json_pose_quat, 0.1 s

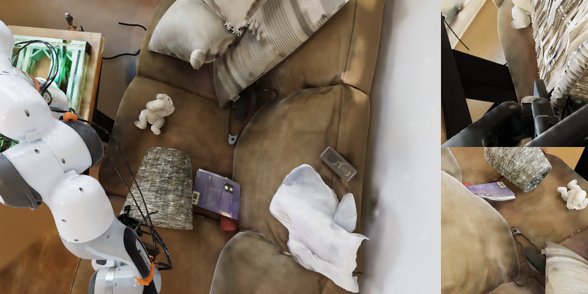R 297 -323 387, -18 84 -51, 57 -33 -75, 11. Camera 612 -225 1406, -2 15 -99, 100 10 0
{"arm": {"position": [0.297, -0.323, 0.387], "rotation": [0.490, -0.813, -0.306, -0.076], "gripper": 0.011}}

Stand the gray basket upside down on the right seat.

{"arm": {"position": [0.296, -0.329, 0.375], "rotation": [0.509, -0.792, -0.324, -0.094], "gripper": 0.000}}
